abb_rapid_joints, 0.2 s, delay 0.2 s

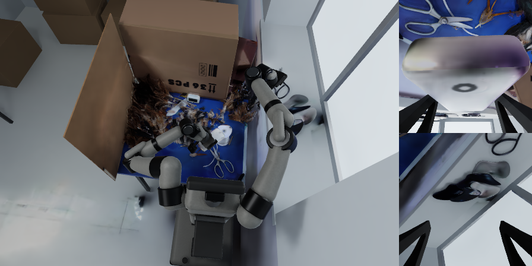R joints -112 22 -92 -59 16 68 -82, 512 -263 520, 12 -38 -92, 70 -63 35, 89. L joints -27 46 -36 -138 -98 -74 -34, 373 11 245, 33 -38 -86, 77 64 2, 71. Camera -194 48 1392, 46 2 -89, 7 -100 1
T_ROB_R: MoveAbsJ [-112.0,22.1,-92.3,-59.2,15.9,68.5,-81.5], vmax, fine, tool0;
T_ROB_R: g_MoveTo 89.4;
T_ROB_L: MoveAbsJ [-26.7,46.2,-35.6,-138.0,-98.4,-74.2,-34.5], vmax, fine, tool0;
T_ROB_L: g_MoveTo 71.0;

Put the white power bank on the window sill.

T_ROB_L: MoveAbsJ [-33.6,41.1,-45.1,-136.6,-101.8,-74.1,-30.8], vmax, fine, tool0;
T_ROB_L: g_MoveTo 30.0;
